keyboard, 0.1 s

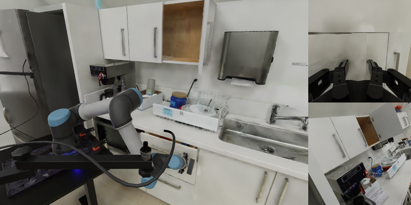R 218 800 872, 38 64 67, -31 77 -56, 40. Camera 657, 0 37 93, 100 0 0

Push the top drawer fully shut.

> d6 f3 w11 x1
